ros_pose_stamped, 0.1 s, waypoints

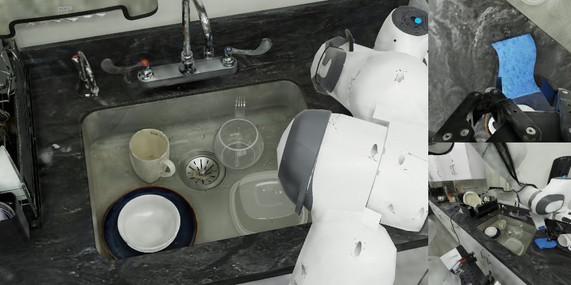R 540 -310 100, 17 -5 -98, 82 56 12, 58. Camera -208 169 1165, 57 -11 -82, -19 -98 0
pose: {position: {x: 0.5395, y: -0.3100, z: 0.0995}, orientation: {x: 0.469, y: 0.879, z: 0.019, w: 0.089}}
gripper: {position: 0.0583}

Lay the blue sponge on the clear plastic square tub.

pose: {position: {x: 0.5444, y: -0.3109, z: 0.0645}, orientation: {x: 0.467, y: 0.879, z: 0.021, w: 0.092}}
gripper: {position: 0.0876}
